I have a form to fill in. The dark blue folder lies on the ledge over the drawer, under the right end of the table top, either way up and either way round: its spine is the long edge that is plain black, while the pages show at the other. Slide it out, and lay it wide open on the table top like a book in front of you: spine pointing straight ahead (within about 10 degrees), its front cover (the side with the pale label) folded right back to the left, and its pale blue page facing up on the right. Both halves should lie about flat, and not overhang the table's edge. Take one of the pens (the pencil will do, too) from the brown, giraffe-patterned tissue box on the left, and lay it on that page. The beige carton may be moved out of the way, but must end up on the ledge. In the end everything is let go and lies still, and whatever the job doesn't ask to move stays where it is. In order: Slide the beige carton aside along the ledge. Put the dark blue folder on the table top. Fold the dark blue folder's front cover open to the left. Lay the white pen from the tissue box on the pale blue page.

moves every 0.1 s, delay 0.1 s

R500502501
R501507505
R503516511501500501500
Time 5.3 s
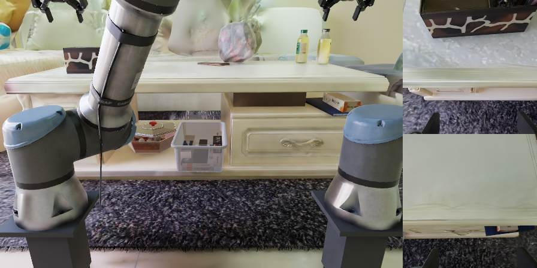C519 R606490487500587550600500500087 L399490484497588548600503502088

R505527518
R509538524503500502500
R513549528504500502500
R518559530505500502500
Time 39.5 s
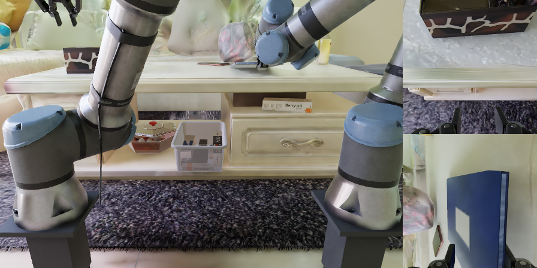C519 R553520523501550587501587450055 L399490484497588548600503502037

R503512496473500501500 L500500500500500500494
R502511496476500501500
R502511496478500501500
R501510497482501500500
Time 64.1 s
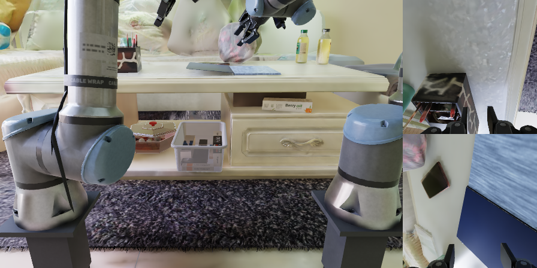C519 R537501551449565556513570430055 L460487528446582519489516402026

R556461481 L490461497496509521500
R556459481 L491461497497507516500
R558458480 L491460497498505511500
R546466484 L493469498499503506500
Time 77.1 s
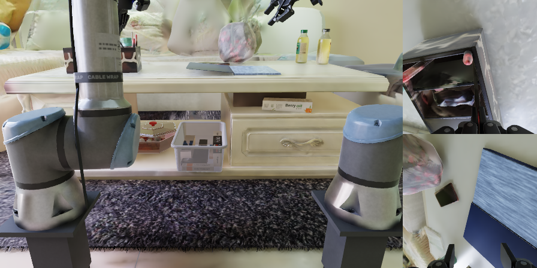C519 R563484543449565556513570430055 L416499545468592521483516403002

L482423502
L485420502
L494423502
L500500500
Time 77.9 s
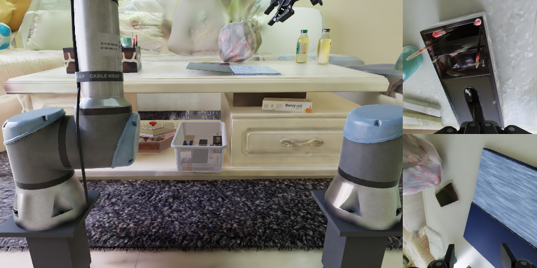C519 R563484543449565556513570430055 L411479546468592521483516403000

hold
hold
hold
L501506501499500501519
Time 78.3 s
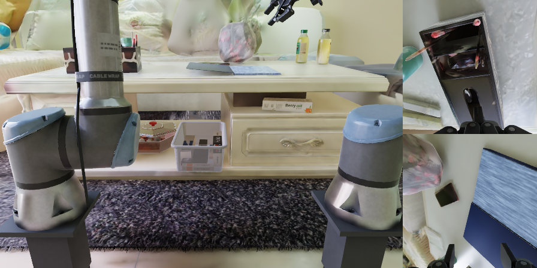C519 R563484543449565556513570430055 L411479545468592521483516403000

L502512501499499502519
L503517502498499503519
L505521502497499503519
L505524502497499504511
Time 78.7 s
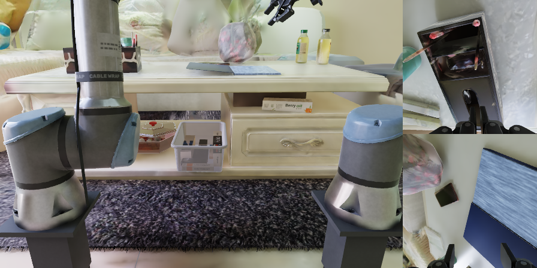C519 R563484543449565556513570430055 L411481545467592520483515403014

L505525502497499504500
L504522502497499503500
L504522502497499503500
L504522502497499503500
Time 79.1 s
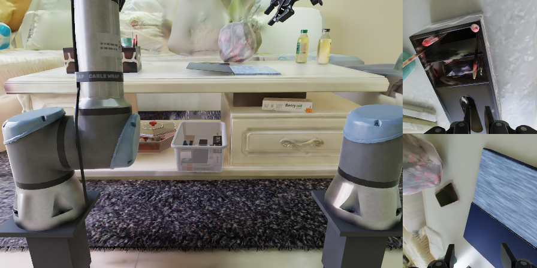C519 R563484543449565556513570430055 L413486546464592518484512402019

L505523503497498503500
L505524503497498504500
L505524503497498504500
L504523502497499504500
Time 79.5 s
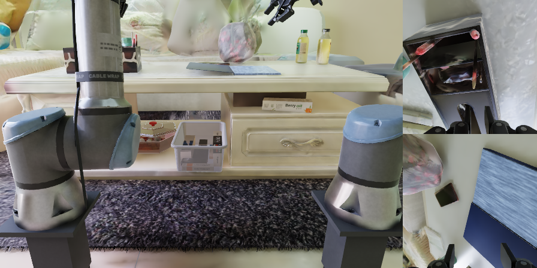C519 R563484543449565556513570430055 L414492546461591515485509402019

L504522502497499503500
L503517502498499502500
L503515502498499502500
L503514502498499502500
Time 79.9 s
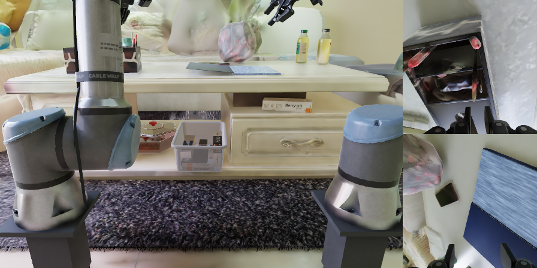C519 R563484543449565556513570430055 L414496547459590513485507401019

L503514501498499502500
L503514501498500502500
L502513501
L502513501498500502500
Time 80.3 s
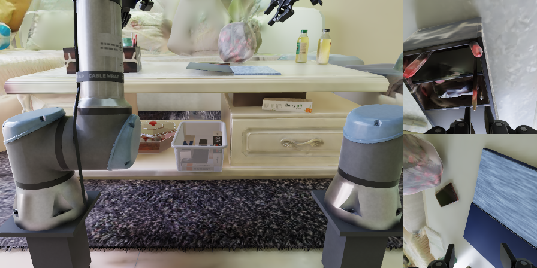C519 R563484543449565556513570430055 L415499547458590511486505401019

L502512501
L502511501
L502510501499499502500
L502509501
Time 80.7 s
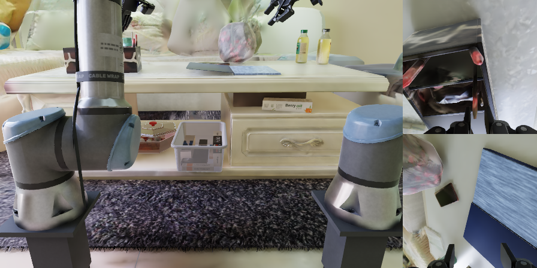C519 R563484543449565556513570430055 L415502547457590510486504401019

L502508501
L502507501
L501507501499500501500
L501506501
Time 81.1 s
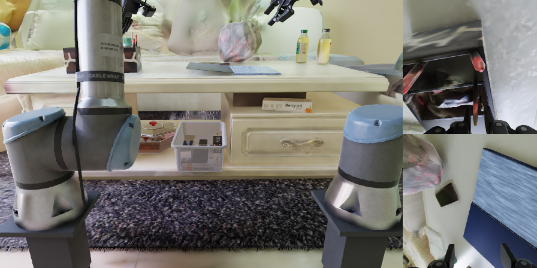C519 R563484543449565556513570430055 L416503547456589509487504401019

L501506501
L501506501499500501500
L501506501
L501506501
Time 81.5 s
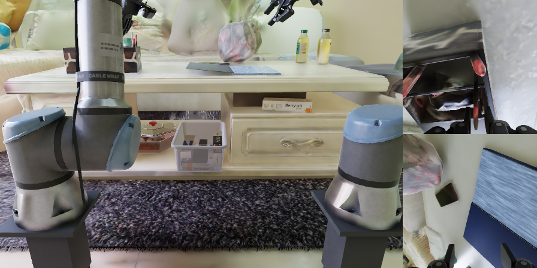C519 R563484543449565556513570430055 L416504547455589509486503401019

L501506501499499501500
L501505501
L501505501
L501505501
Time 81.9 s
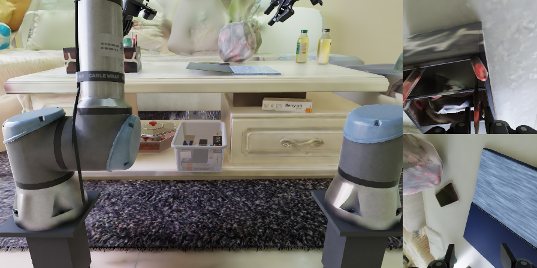C519 R563484543449565556513570430055 L416505547455589508487503401019

L501505501499500501500
L501504501
L501503501
L501503501
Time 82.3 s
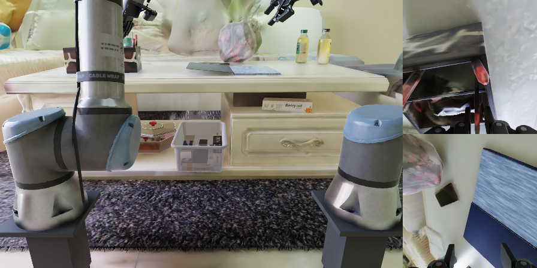C519 R563484543449565556513570430055 L416506547454589508487502401019

L501502500
hold
hold
hold
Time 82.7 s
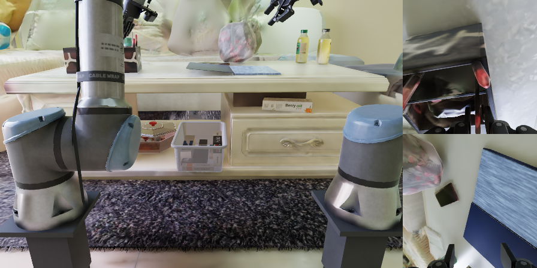C519 R563484543449565556513570430055 L416507547454588507487502401019

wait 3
L500499500500500500481
L500499500500500500481
L500499500500500500481
hold
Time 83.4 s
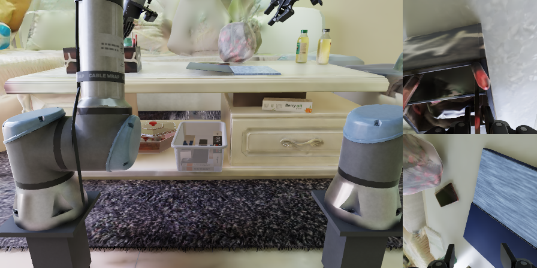C519 R563484543449565556513570430055 L416507547454588507487501401015

L500499501500500500489
L500499501500500500495
L500500501500500500495
L500500500500500500495
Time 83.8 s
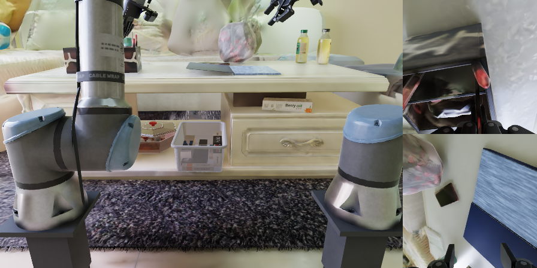C519 R563484543449565556513570430055 L416507547454588507487501401006

L498496500
L497492500
L495487500
L493483500
L494486500
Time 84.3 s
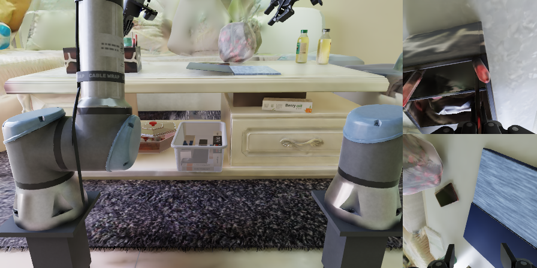C519 R563484543449565556513570430055 L416505548454588507487501401006

L496490500
L497494500
L498497500
hold
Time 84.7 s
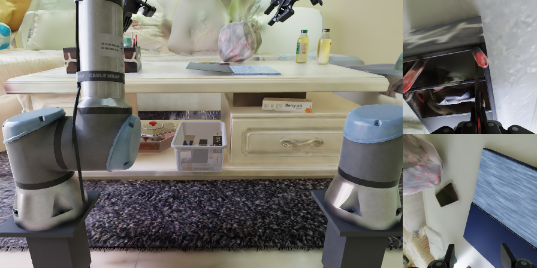C519 R563484543449565556513570430055 L415502548454588507487501401006

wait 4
L498493500
L496486500
L493476500
L491468501
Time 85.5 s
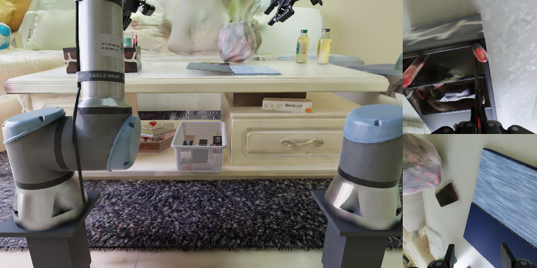C519 R563484543449565556513570430055 L414501548454588507487501401006

L489462501
L488459501
L489456502
L490454502
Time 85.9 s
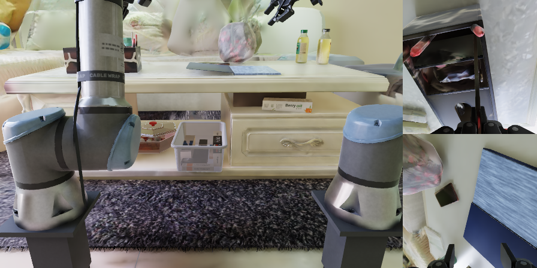C519 R563484543449565556513570430055 L412492548454588507487502401006

L493452502
L495451501
L500450501
L504450501
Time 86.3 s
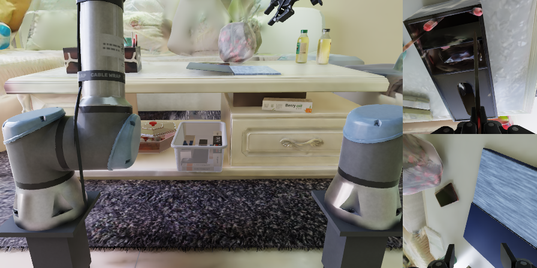C519 R563484543449565556513570430055 L410480548454588507487502401006

L512455494501496495495
L520461486503491490495
L526466479504488485495
L529470475505485481495
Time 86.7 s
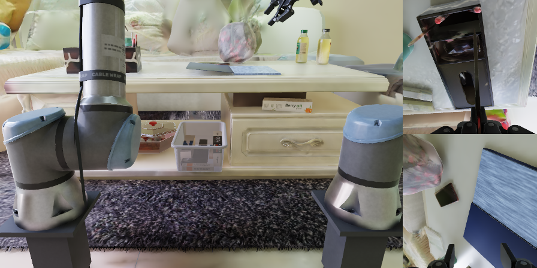C519 R563484543449565556513570430055 L413468546458590507491504400006

L522478480504488485495
L515486486503491489495
L509492492502495494495
L504495495501497497495
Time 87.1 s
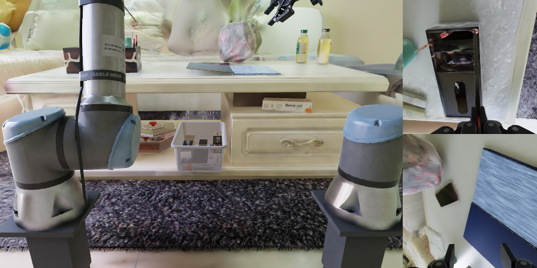C519 R563484543449565556513570430055 L418463542468594506501507400006

L502497497
L501498498
hold
hold
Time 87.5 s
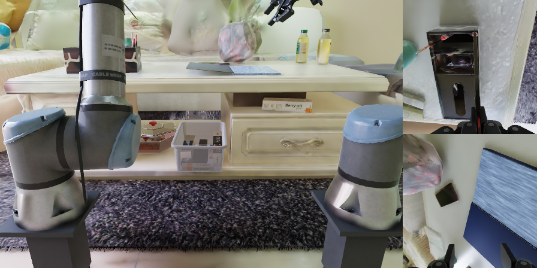C519 R563484543449565556513570430055 L418463542470595507503508400006

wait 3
L503502503
L513509510502498498495
L530519520506496496495
L550532531509492492495
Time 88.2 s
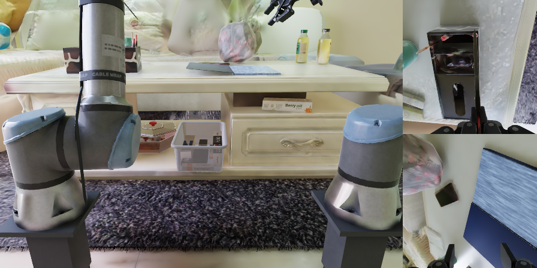C519 R563484543449565556513570430055 L419463542470595507504509400006

L573546540512489489495
L595558546514486485495
L615568547516483481495
L595556536512486484495
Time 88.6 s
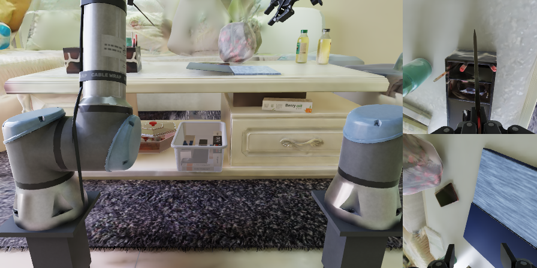C519 R563484543449565556513570430055 L438474553478596516515519403006

L608562531512485482495
L621568524511484479495
L599555517509487483495
L615563510508486479495
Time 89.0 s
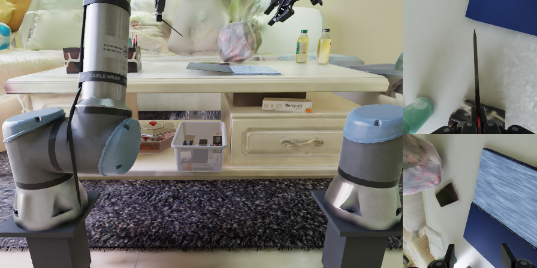C519 R563484543449565556513570430055 L461486560489597523529526408006

L626568500507485476495
L603556497505488480495
L615561488504487477495
L620564477502486476495
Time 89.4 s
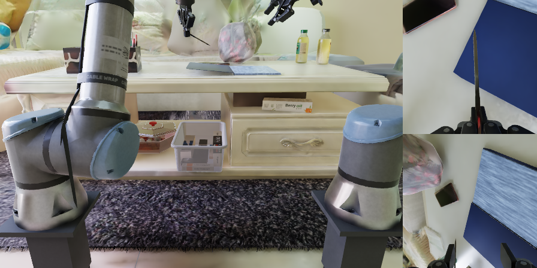C519 R563484543449565556513570430055 L488500562503595530544525414006

L596551479501489480495
L602554470500489479495
L601553462498489478495
L601554455497489478495
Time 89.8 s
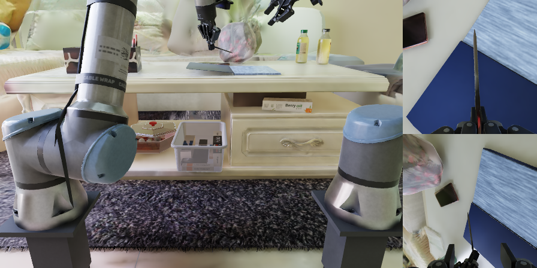C519 R563484543449565556513570430055 L513513557517593533557518420006

L594551452496490479495
L580543455495492482495
L559533464496494486495
L538522475497496491495
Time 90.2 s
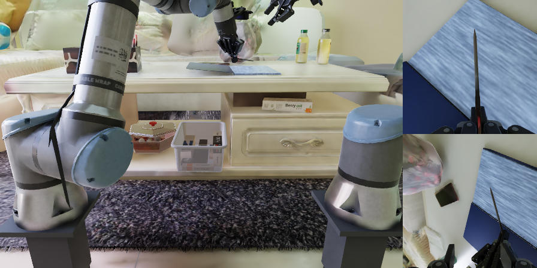C519 R563484543449565556513570430055 L538525546531589533566504425006

L522514485498498495495
L511509492
L506506496
L503505497
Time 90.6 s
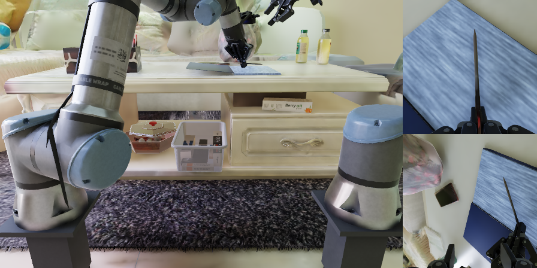C519 R563484543449565556513570430055 L543528543534588532567501426006

L502504498
L501504499
L501503499
hold
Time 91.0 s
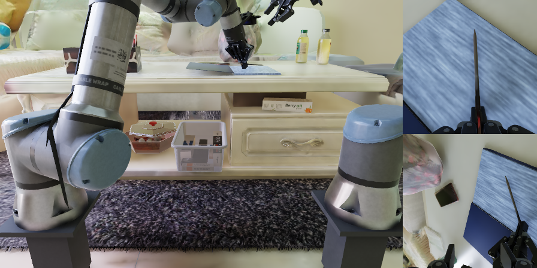C519 R563484543449565556513570430055 L544529542535588532567500426006

hold
hold
hold
hold
L499498501500500500525
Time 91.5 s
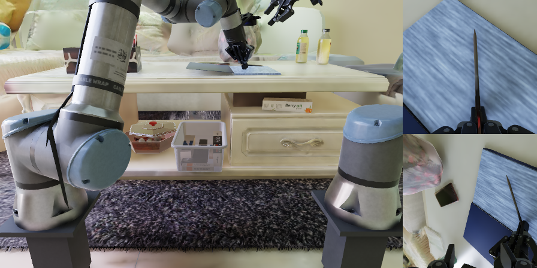C519 R563484543449565556513570430055 L544529542535588532567500426006

L499498500500500500525
L499497500500500500525
L499496500500500500525
L498490499500500500518
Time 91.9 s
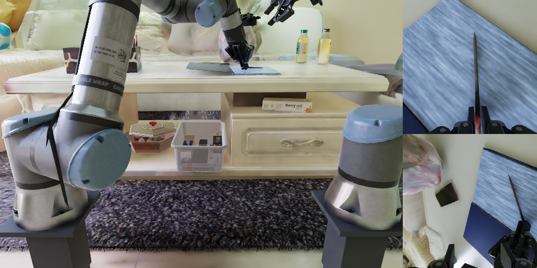C519 R563484543449565556513570430055 L544529542535588531567500426019

L497484499
L487465490502500497500
L478449481504500495500
L470435473506500493500
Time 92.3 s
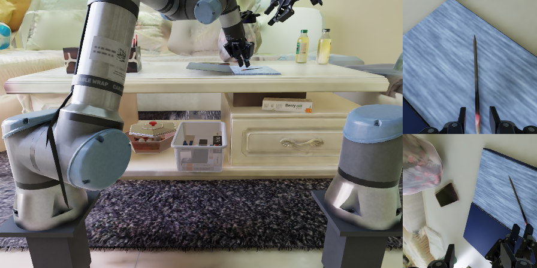C519 R563484543449565556513570430055 L543526541535588532567500426030

L465428467507500492500
L462423465508500491500
L470441472507500493500
L470440472507500493500
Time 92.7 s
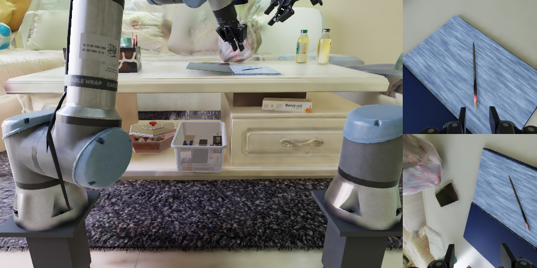C519 R563484543449565556513570430055 L534507533541583537567500426030

L469438471507500493500
L466432468507500492500
L472445474506500494500
L480462481504500496500
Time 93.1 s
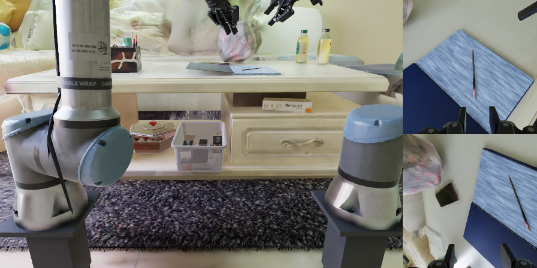C519 R563484543449565556513570430055 L527492526546579542567500426030

L488478489502500498500
L494489494
L497495497
L498498498
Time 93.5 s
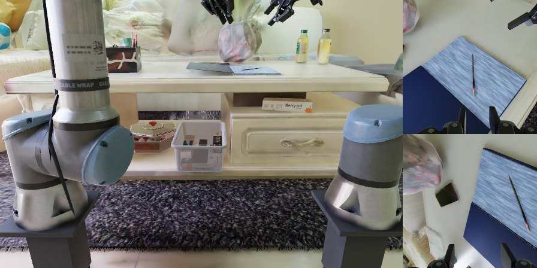C519 R563484543449565556513570430055 L524487524547577543567500426030

hold
hold
hold
hold
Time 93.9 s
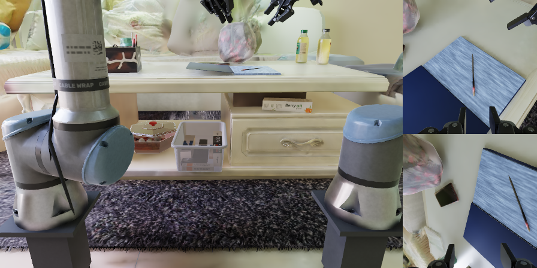C519 R563484543449565556513570430055 L524487523547577543567500426030

hold
hold
hold
hold
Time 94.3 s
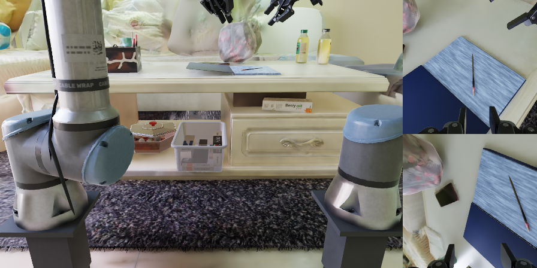C519 R563484543449565556513570430055 L524487523547577543567500426030

hold
hold
hold
hold
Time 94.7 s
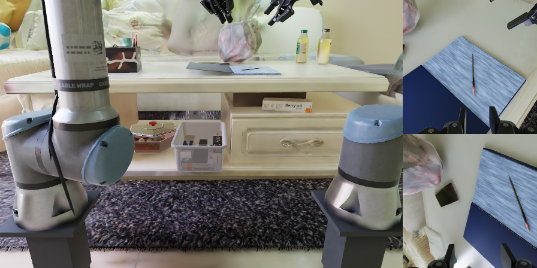C519 R563484543449565556513570430055 L524487523547577543567500426030

hold
hold
hold
hold
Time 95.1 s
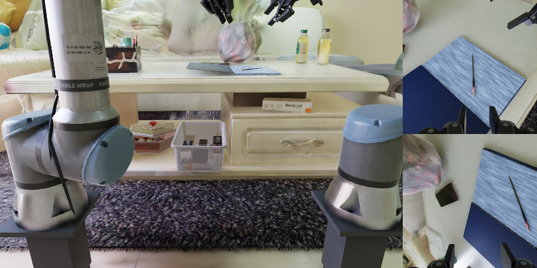C519 R563484543449565556513570430055 L524487523547577543567500426030

done
